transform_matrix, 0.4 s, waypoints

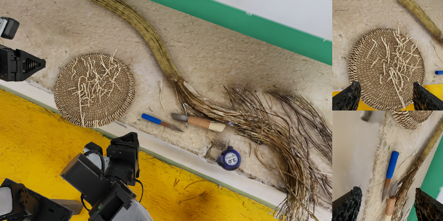R 250 136 75, 76 13 -64, 61 22 76, 56. L 321 422 176, 61 -32 -73, -4 -93 37, 55. Camera 153 2 749, 30 13 -94, 40 -92 0
right matrix: -0.235 0.611 0.756 0.250 0.968 0.215 0.127 0.136 -0.085 0.762 -0.642 0.075; gripper: 0.056
left matrix: 0.792 -0.040 0.610 0.321 0.199 -0.927 -0.319 0.422 0.578 0.374 -0.726 0.176; gripper: 0.055

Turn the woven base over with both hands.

right matrix: -0.339 0.350 0.874 0.226 0.940 0.087 0.330 0.187 0.040 0.933 -0.358 0.095
left matrix: 0.791 -0.040 0.610 0.322 0.199 -0.927 -0.319 0.422 0.578 0.374 -0.725 0.176
